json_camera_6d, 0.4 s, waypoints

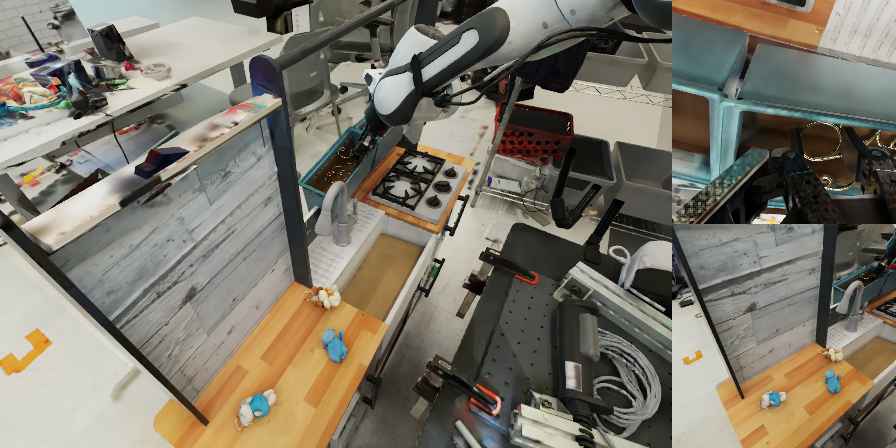R 60 -196 921, -35 49 80, -30 75 -59, 34. Camera 800, 0 -70 -71
{"arm": {"position": [0.060, -0.196, 0.921], "rotation": [0.888, 0.445, 0.112, -0.302, 0.751, -0.587], "gripper": 0.034}}

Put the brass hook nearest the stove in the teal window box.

{"arm": {"position": [0.061, -0.198, 0.916], "rotation": [0.892, 0.438, 0.116, -0.291, 0.751, -0.593], "gripper": 0.000}}
